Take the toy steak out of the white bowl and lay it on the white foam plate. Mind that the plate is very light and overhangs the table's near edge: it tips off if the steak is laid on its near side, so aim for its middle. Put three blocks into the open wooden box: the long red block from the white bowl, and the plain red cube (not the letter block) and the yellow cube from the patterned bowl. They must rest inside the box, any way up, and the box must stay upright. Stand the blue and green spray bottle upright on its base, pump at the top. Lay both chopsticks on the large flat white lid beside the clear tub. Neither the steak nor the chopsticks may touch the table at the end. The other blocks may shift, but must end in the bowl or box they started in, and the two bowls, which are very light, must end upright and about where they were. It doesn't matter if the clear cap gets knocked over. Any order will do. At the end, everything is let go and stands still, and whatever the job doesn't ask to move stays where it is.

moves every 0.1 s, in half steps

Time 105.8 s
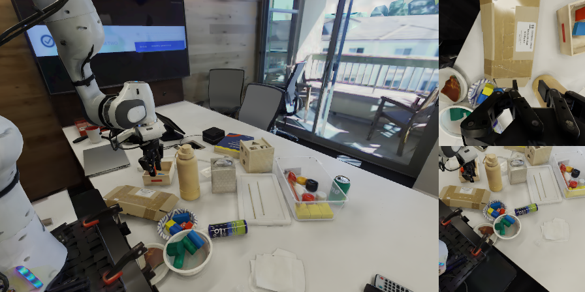C528 R435622423501600500526499596041e405464364

R538480422503508500500
R538484422503510500500
R540488422503510500500
R545492418501512499500
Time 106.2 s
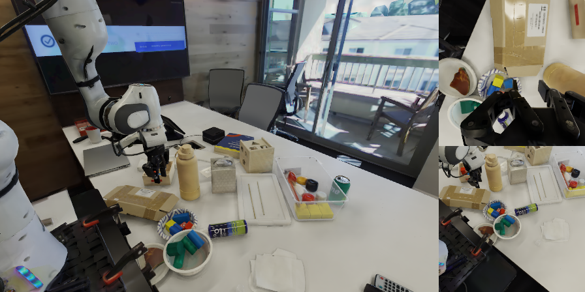C528 R442622412501600500531500595041e408463360

R536492429501510499500
R539498432503510500500
R542504432503510500500
R549512427503512500500
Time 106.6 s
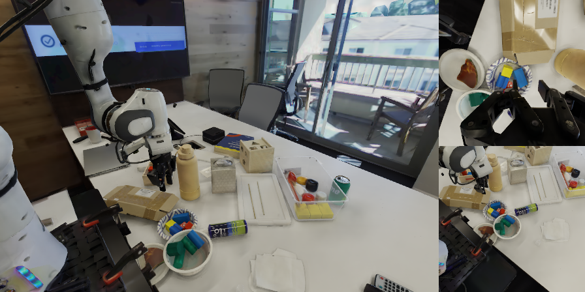C528 R449624404500600499536500593041e411463358

R539512440501510499500
R539526446501510499500
R539538452501510499500
R543548450500510500500
